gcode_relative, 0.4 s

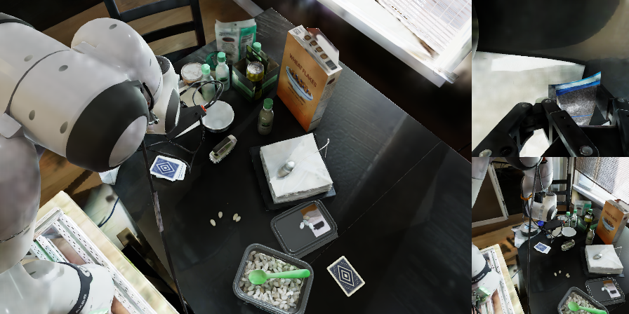R 485 224 35, 2 16 -99, -99 12 0, 48. Camera 233 -298 901, 33 29 -90, 66 -75 -1

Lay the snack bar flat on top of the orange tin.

G91 G1 X13.6 Y12.7 Z46.6 A0.3 B-0.1 C-7.6 S7.5
